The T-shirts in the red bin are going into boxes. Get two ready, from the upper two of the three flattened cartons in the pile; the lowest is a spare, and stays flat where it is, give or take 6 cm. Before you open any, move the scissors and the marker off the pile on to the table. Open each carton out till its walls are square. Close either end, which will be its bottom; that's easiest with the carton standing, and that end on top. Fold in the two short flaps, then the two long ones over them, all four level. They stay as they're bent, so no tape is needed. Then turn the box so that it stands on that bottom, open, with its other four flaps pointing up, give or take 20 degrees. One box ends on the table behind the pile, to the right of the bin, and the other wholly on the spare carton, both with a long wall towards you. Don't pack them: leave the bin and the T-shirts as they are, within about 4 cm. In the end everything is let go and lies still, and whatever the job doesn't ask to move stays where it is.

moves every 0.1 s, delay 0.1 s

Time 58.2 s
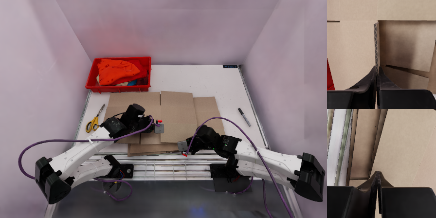C559 R520698311435571527476447581000 L471686336548579537502541409002

R459450515531527511500 L509518489481504495499
R458445517528526515500 L511511488485503495499
R458437522523522522500 L511510488486502495499
R465435528517519528500 L512510488486501495499
R470438528512516529500 L511510488486501495499
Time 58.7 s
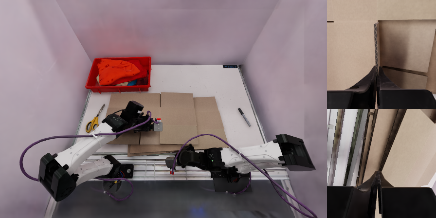C559 R517701308451572548473435571000 L470688336549581532501537407002

R456444516513514526500 L511510488487501495499
R454446513512511525500 L510507488489501495499
R442449506514512522500 L509504489492501495499
R442451505514513522500 L507501491494501496499
R447449508513513524500 L505500494497501497499
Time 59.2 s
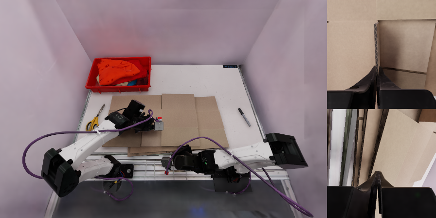C559 R511700308456568558475428565000 L472691333551583523501527404002

R443454513510511524500 L504499498
R441457519509511525500 L503498501
R443457519507510525500 L502498502
R444457519507509526500 L501498503
R441456523506508527500 L501498503
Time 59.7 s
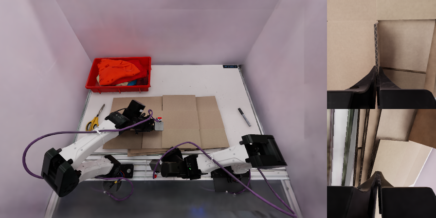C559 R502701307459566563474426562000 L472691332552583522501525403002

R445454522506508527500 L501498503
R436457525506507527500 L501498503
R447455521506506526500 L501498503
R446455521506506526500 L501498503
R443461522506505525500 L501498503
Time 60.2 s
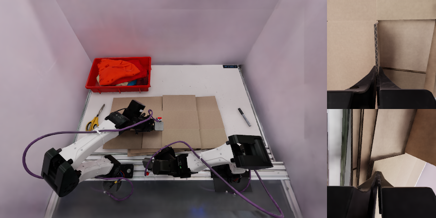C559 R494703309460565564478425563000 L472691332552583522501525403002

R436467525506505525500 L501498502
R441466524506504524500 L501498502
R450471522506504524500 L501498502
R457475519505503525500 L501498502
R460471518505503525500 L501498502
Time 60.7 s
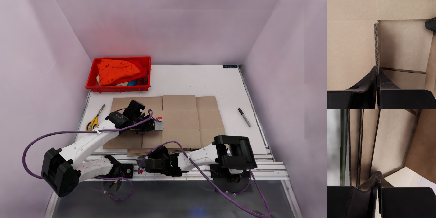C559 R486708312460564565480424562000 L472691332552583522501525403002

R462475518505503524500 L501499502
R465481517504503522500 L501499502
R468486517503503521500 L501499502
R471486516502503520500 L500499502
R473489514501502519500 L500499502
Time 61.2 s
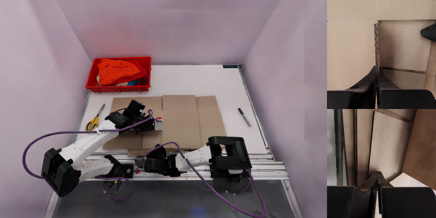C559 R482708314457558569484420558000 L472691332552583522501525403002

R475492513500502517500 L501499502
R476494512499502516500 L501499502
R477497511498501516500 L500499502
R478500510497501515500 L500499502
R479503510497500514500
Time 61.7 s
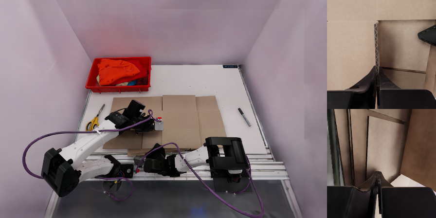C559 R481708315456555572488418556000 L472691332552583522501525403002

R479503509496500513500
R480503508496500513500
R481503507495499512500
R481503507495499512500
R482503507494499511500
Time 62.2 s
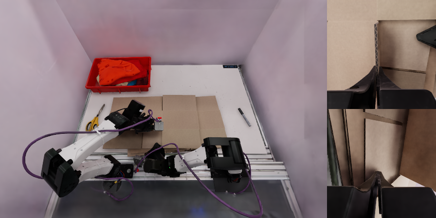C559 R480708315456552573490416554000 L472691332552582522501525403002

R482503507494499511500
R482503506494499511500
R482503506494499511500
R482503506494499511500
R482503506494499511500
R482503506494499511500
R482503506494499511500
R482503506494499511500
R482503506494499511500
R487506504494499511500
R492509503494499511500
R492509503494499511500 L502486500
R492509503494498509500 L504473499502500500499
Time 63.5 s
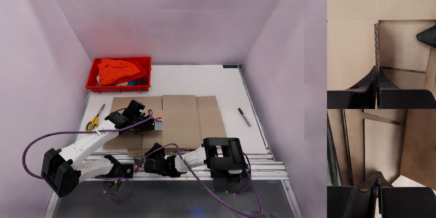C559 R480708315455550574493416553000 L472691333552582522501525403002

R491509503493498508500 L508459499503500500499
R491509503493498507500 L510448498504500500499
R491509502493498506500 L509457498504499499499
R491510502492498506500 L512458497504499499499
R491510502492498505500 L515459497504499499499
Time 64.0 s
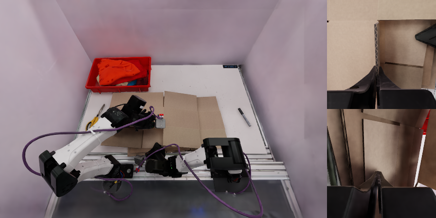C559 R481707316454549574495415553000 L475679332552582525500529404002

R491510502492498506500 L518455498504499499499
R491509502492498506500 L522456498503499499499
R491509502493498506500 L525461499503499500499
R491509502493498506500 L525466499502498501499
R491509502493498506500 L528468499503498502499
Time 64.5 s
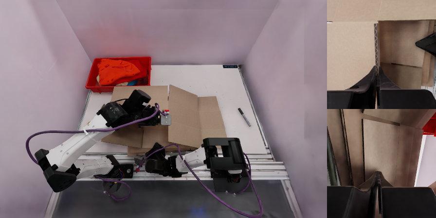C559 R481708316454549574495415553000 L483660331554578530500536407002

R491509502493498506500 L530470500503498502499
R491510502493498505500 L530473500503497503499
R491510502493498505500 L531477501503497503499
R491510501493498505500 L531481501503497505499
R491509502493498506500 L529485501503496506499
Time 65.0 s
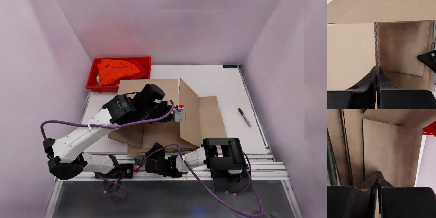C559 R481708316454549574495415553000 L497647330558575533500541409002

R491509502493498506500 L530489501504496507499
R491509502493498506500 L530493501505495508499
R491509502493498505500 L527496501505495508499
R491509502493498505500 L525500502505495509499
R491509502493498505500 L520504503504495509499
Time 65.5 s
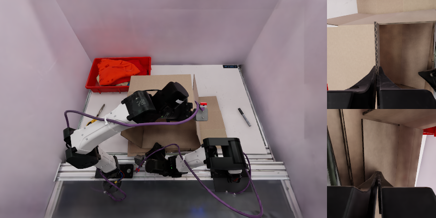C559 R481708316454549574495415553000 L516639328560571537501546411002

R491509502493498506500 L515506503504495509499
R491509502493498506500 L506508504503495509499
R491509502493498506500 L501509504503495509499
R491509502493498505500 L499510505502495510499
R491509502493498505500 L499510505502495510499
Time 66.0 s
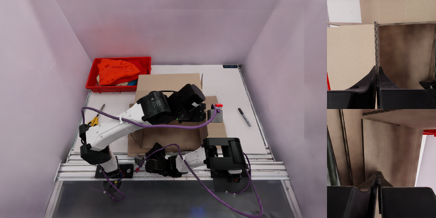C559 R481708316454549574495415553000 L525638328560570539501549413002

R491509502493498505500 L498510505503495510499
R491509502493498506500 L495510505503495510499
R491509502493498506500 L493510505503495510499
R491509502493498506500 L494510505503495510499
R491509502493498505500 L494510505503495510499
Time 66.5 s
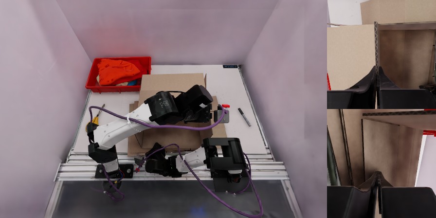C559 R481708316454549574495415553000 L530638327560569540501549413002

R491509502493498505500 L490510506503495510499
R491509502493498505500 L487510506502495510499
R491509502493498506500 L484509506502495510499
R491509502493498506500 L484509506502495510499
R491509502493498506500 L484509506502495510499
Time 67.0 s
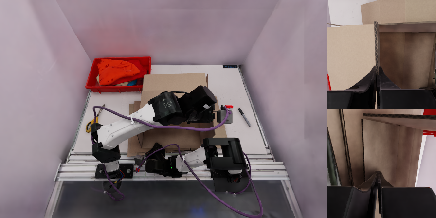C559 R481708316454549574495415553000 L532638327560569540501550413002

R491509502493498505500 L483509506502495509499
R491509502493498505500 L483509506502495509499
R491509502493498505500 L484509505502496509499
R491509502493498506500 L485509504502496508499
R491509502493498506500 L486509504501497508499
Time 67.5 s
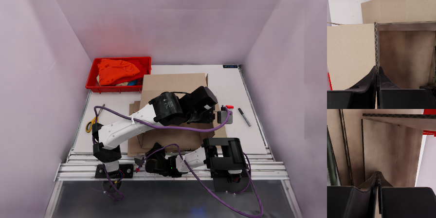C559 R481708316454549574496415553000 L531638327558570542501551414002

R491509502493498506500 L488509504501497507499
R491509502493498505500 L490508504500498506499
R492509502493498505500 L492508503500498505499
R491510502493498505500 L494507503500499504499
R491509502493498505500 L496507503500499503499
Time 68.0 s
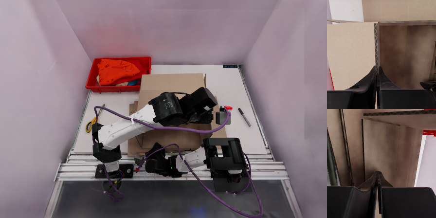C559 R481707316454549574496415553000 L529638327555571544501552414002

R491509502493498505500 L498506502
R491509502493497505500 L499506502
R491509501493497505500 L499505502
R491510501493497505500 L500505502
R491510501492498506500 L500505501
R491510501492498506500 L500505501
R491510501492498506500 L500505501
R491510501492498506500 L500505501
R491510501492497505500 L501504501
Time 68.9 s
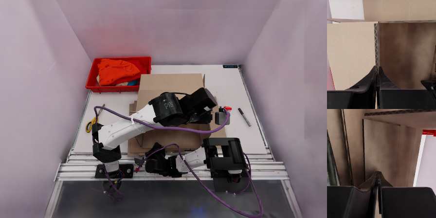C559 R481707316454548574496415553000 L528639328553572544500552415002

R491510501492497505500 L501504501
R491510501492497505500 L501504501
R491510501492498505500 L501504501
R491510501492497506500 L501504501
R491510501492498506500 L501504501
R491510501492498506500 L501504501499500500536
R491510501492498505500 L501504501499500500536
R491510501492498505500 L503503499498501499530
R491509501493498506500 L512496488496505495500
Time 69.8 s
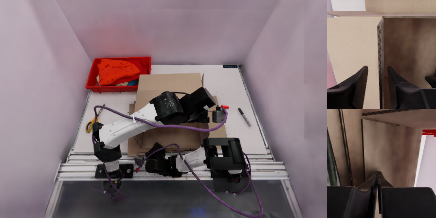C559 R480708316454549574496415553000 L524641332546574549502555416036

R491509501493498506500 L515492484496507493500
R491509501493498505500 L515492484496506493500
R491509502493498505500 L514492486496506493500
R495490501493498506500 L496479483498506491500
R499470501493498506500 L477467481499506489500
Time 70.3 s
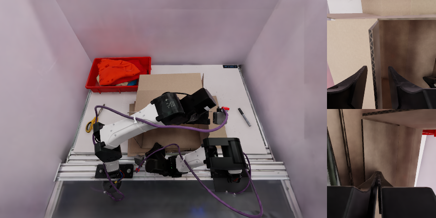C559 R480708316454549574495415553000 L526642329549574545499552415037

R512464499491498506500 L463461480500506489500
R523458499491499507500 L456456479501506489500
R528454501493502510500 L459459481502505490500
R512453505496503515500 L471478487501504495500
R507448506497504519500 L472491489500503500500
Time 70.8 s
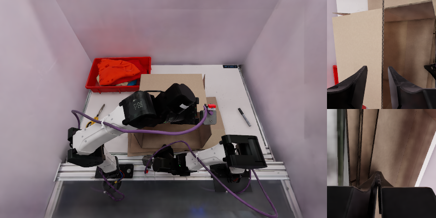C559 R495705312457564564482424563000 L514625323564564543503553415037

R509447506498504520500 L470497490500503502500
R516445506498505520500 L462495489501502502500
R506446508499505521500 L465493491
R506447507499505521500 L460492494504500501500
R509450506498505520500 L459497497505499503500
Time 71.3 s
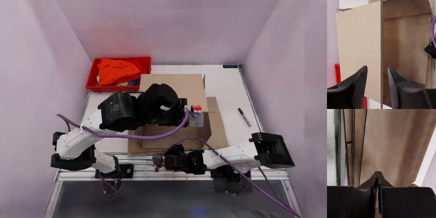C559 R506697310456566561484428567000 L505621319567562542502554416037

R518450505497505518500 L455504499507498506500
R509451506499505520500 L462504500506498506500
R509448507499505519500 L460504503507496506493
R511450507499505517500 L457505505508495507493
R517447506499504517500 L452508506509494509495
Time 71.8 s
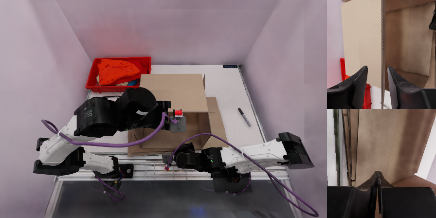C559 R517690308456569558485431571000 L494620318566561545501559419034

R508448508500504519500 L459507505508495508500
R503441509501505519500 L458505506509494507500
R499435510501505518500 L456506507509494507500
R499426510502505519500 L452509507510493509500
R495432511503505521500 L460507506508494508500
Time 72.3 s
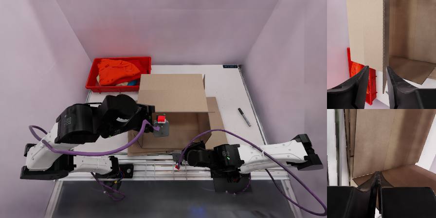C559 R528681307458572555484435574000 L479621318561559553501567426031

R496431512504505520500 L459506506508494508493
R496431513504505518500 L458508507509494508493
R496423513504505519500 L453511508509493510495
R492430513505505520500 L459509507508493509500
R494432513505504518500 L460510508507493508494
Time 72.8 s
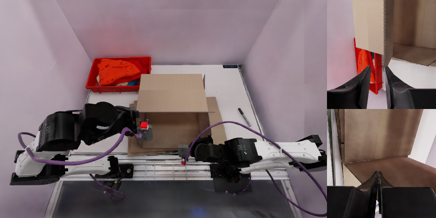C559 R532666308457572555486435575000 L465621319557555561502574432025

R497432513506504517500 L463516508506494508494
R499423514506504518500 L460522508506494509495
R495431514506503519500 L470517506505496508500
R506440518508504517500 L479521505502498505491
R516448522510504514500 L486529505500500504491
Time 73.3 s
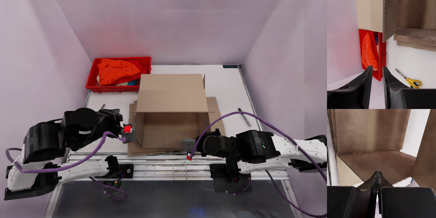C559 R536653309458572556488435575000 L451625320551553568502578438017

R523447525511504514500 L487539507498499504494
R527451527512504516500 L495541504496503502500
R529459528513504516500 L507539503495506499500
R529469528514502515500 L514541504493507498500
R516472523514500513500 L514530503495507497500
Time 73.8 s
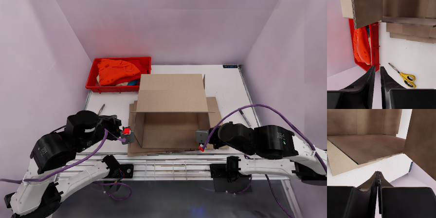C559 R551649314464571560492433574000 L446639322545559567502574433011

R501486518509497514500 L512530502494506496490
R486494515506493516500 L511532501493506495490
R484507516502495518500 L511541500490506495495
R482491517507495520500 L510532499492506496500
R475488517508492521500 L511532498491507495500
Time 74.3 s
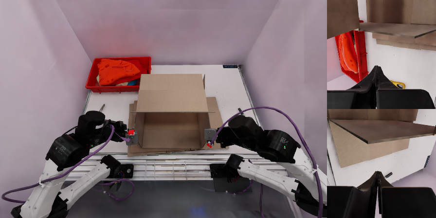C559 R561662315468579552495444583000 L448653323549565559501567425000

R471490519509491521500 L511532497491507493500
R473500521507493520500 L509542497488507493500
R476492523510494518500 L508535496490506494500
R463483522515491522500 L522527492493509492500
R452478522519489525500 L534522489495511489500
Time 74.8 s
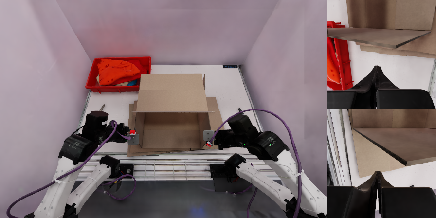C559 R559675311460584536498460592000 L450665322554569549502557418000

R456474524521492523500 L530518490496509490500
R452474526521494525500 L532519493497505489500
R448472531522496527500 L533519498498503488500
R454470532522498525500 L528517499499502490500
R450469536525498525500 L528517506502500491500
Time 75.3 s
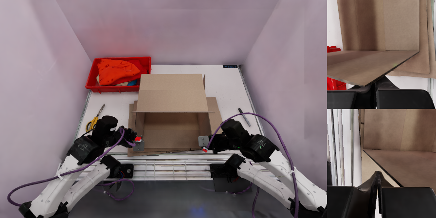C559 R548685308447580527490462592000 L464674317569563536493555416000

R446465542528499527500 L530515515505498491500
R453463542527501525500 L525513513505498492500
R463456540525503523500 L515508511503497494500
R471446540524506522500 L505500511502495496500
R465453546527505521500 L512507517506495497500
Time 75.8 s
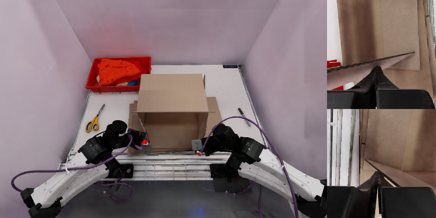C559 R540689310440575528488456589000 L472677319574557537495559419000

R460462550530504519500 L519516522508496498500
R461464549529504518500 L519518521508497499500
R463459552530504519500 L516515525509496498500
R467446549529504521500 L509504521508496497500
R471443545528504521500 L505500515507496497500
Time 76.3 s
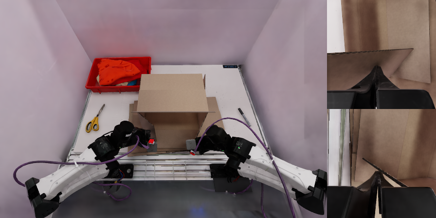C559 R534695316439572533488450586000 L478682325574553542497565424000

R475441539526503520500 L501499510504497498500
R475445542527503519500 L503503513506498499500
R475450544527503518500 L505508515507498500500
R474452547528503517500 L507511518508498500500
R476450545527504517500 L504510515506498501500
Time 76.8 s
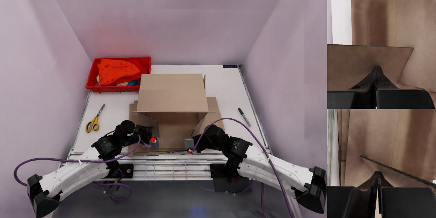C559 R532695318437569537488445583000 L480681329575549545499569427000

R477445545527504518500 L502506515506498500500
R479442541526504518500 L500502511506498499500
R480442541526504518500 L500503511505498500500
R481444541526504518500 L499505512505498500500
R482446542526504517500 L498506513505498500500
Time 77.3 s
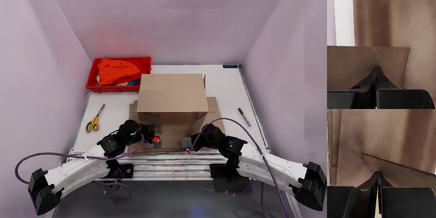C559 R530696322437567539487441580000 L482683332575547547498572430000

R482446543526504517500 L498506514506498500500
R482444543526503517500 L498507513505498500500
R482443540525503517500 L498506510504499501500
R483443536524503517500 L497505507503499500500
R483443533523503517500 L496505504
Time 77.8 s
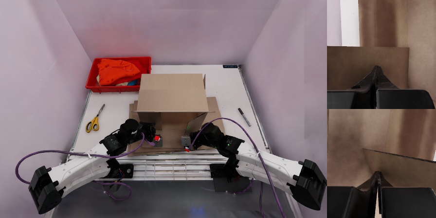C559 R529697326437565542488438577000 L483683336574545550498575434000

R484443532522503517500 L496505503
R484443532522503517500 L496505502
R484443531522503517500 L496505502
R484445530521503516500 L496505501
R484449525519502515500 L497503501
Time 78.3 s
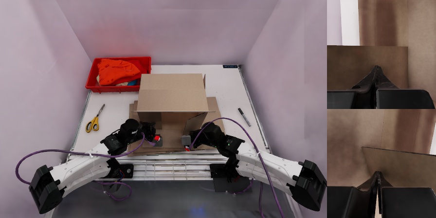C559 R529694328435561546490433574000 L482685336574545551499576435000

R485456521515502514500
R486462517512502512500
R487468514510501511500
R489475510508501509500
R492483506505500506500
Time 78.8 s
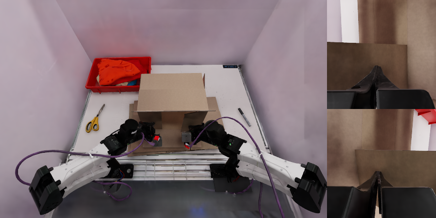C559 R526686333432550553497425566000 L482685336574544551499576435000

R495489503503500504500
R496494501
R498498500
R499501499
R500503498
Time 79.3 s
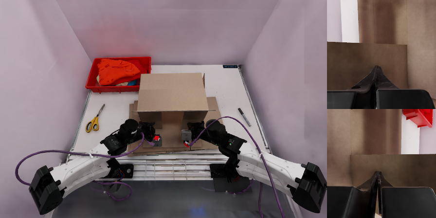C559 R525683334430545556500422563000 L482685336574544551499576435000

R500504498
R500504498
R501503499
R501504499
R501503499
R501503499
R501503499
R510507490495497502500 L501492487
R519511481491494504500 L503482476
R527515473488492506500 L503474466499499501500
R521521473488492503500 L501478474498497501500
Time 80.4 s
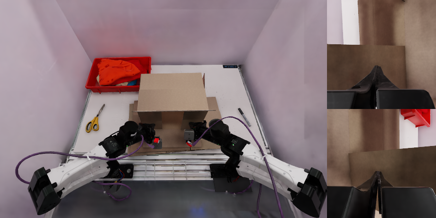C559 R530679333428540556505422563000 L484681330576543548497577437000

R516529473483491501500 L498473483495493502500
R515531475479491500500 L496472488493491503500
R520531477477493501500 L498463486491492503500
R515523480482493502500 L499471488493494502500
R509516480483492504500 L497473491492493503500
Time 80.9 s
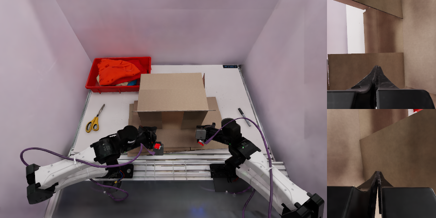C559 R538684330426545550509433574000 L486668323577543547498576435000

R507510483483492505500 L496475492490493505500
R510508486481494505500 L499465489489494505500
R507505488485495504500 L500469492491494502500
R504505487485494505500 L498471491491494502500
R505504487484495506500 L497473491490494504500
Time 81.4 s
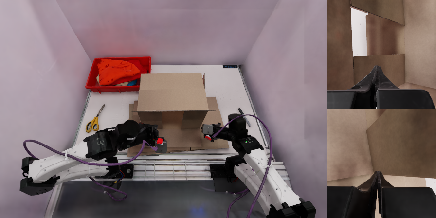C559 R544686329424550543512447584000 L488656320575548546499570428000

R510503490482497507500 L499463489489495504500
R507503490485497506500 L500468492492495502500
R505503487485496507500 L497472495492496503500
R504502486485496507500 L495475498491496505500
R508499489483497508500 L496461500490496504500
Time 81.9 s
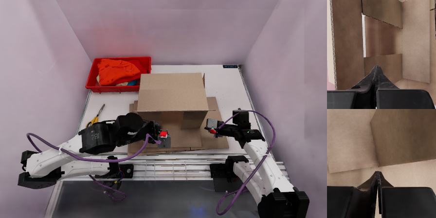C559 R549688330424553536516462591000 L489644317572554543499563422000

R504499490486497508500 L498467500492497501500
R503501488484497508500 L496471501491498502500
R502500487484498509500 L494475500490499504500
R506495491483500510500 L497464503489499503500
R502496491486500509500 L498471501492499502500
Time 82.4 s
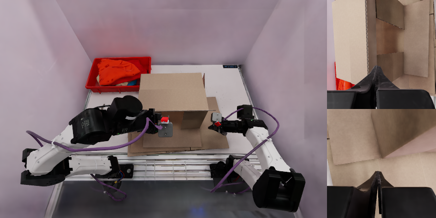C559 R555688332423557529521479596000 L490626320571557540502557418000

R500496490485500509500 L496483509490500503500
R499495490484501510500 L493491518488500504500
R502493494482502510500 L495487529487500503500
R502494497480504510500 L499499531488502503500
R500494497479505510500 L501514527489506503500
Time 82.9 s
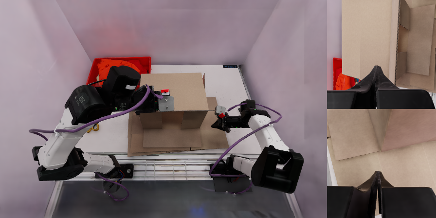C559 R560688334422558523526496597000 L490618331569561539507547412000

R498493496480505510500 L500523519490507503500
R498494496479507510500 L501530507494507502500
R497494497477508509500 L504539496496506501500
R496493498477508509500 L505545490499505500500
R495493500475509508500 L504526479505503497500
